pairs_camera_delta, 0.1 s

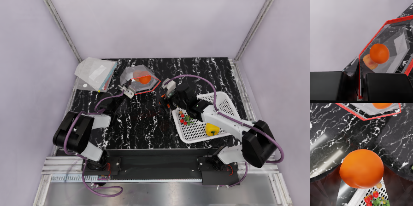R 59 -12 912, -61 -24 75, 67 -67 32, 75. L -135 -119 922, 54 -80 28, 73 60 32, 1. Camera 948, -1 -51 -86

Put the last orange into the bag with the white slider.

R: position x=-75 y=-68 z=-27 rotation rx=+10.6 ry=-5.8 rz=+15.8 grip=-5 | L: position x=+0 y=+0 z=+0 rotation rx=+0.1 ry=+0.0 rz=+0.0 grip=-1
